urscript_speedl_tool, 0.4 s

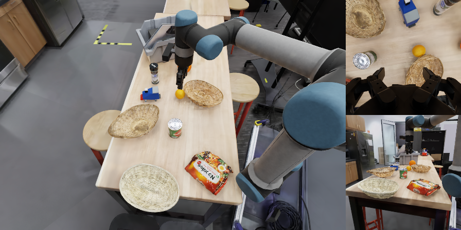R 44 597 645, 0 100 1, 27 0 96, 85. Camera 788, 0 80 60, 100 0 0

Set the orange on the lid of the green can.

speedl(in_tool([0.035, 0.120, 0.131, 0.00, -0.01, -0.55]), a=5)
rq_move(0)
